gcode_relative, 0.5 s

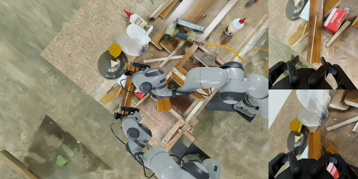R 742 63 108, 43 -18 -89, -82 -48 -30, 88. L 601 330 75, 32 -9 -94, -84 -49 -24, 88. Camera 583 227 1494, 5 -5 -100, -77 -64 0

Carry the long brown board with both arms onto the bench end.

T1 G91 G1 X1.2 Y-2.6 Z-45.0 A-0.4 B-0.4 C-0.7 S88.2
T2 G91 G1 X0.6 Y-2.2 Z-42.0 A0.0 B0.1 C-0.4 S88.2
